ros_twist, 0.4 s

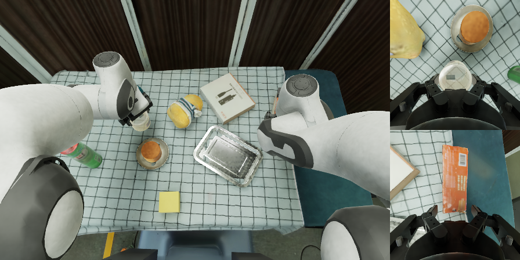R 553 -333 110, 13 -25 -96, -23 -95 21, 85. L 581 239 92, -1 0 -100, -73 69 1, 79. Camera 202 -12 847, 40 2 -92, 3 -100 -1

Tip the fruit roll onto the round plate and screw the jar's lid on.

right_twist: {linear: {x: -0.001, y: -0.001, z: 0.000}, angular: {x: 0.00, y: 0.00, z: 0.00}}
right_gripper: {position: 0.085}
left_twist: {linear: {x: 0.000, y: -0.001, z: -0.001}, angular: {x: 0.00, y: 0.00, z: 0.00}}
left_gripper: {position: 0.039}
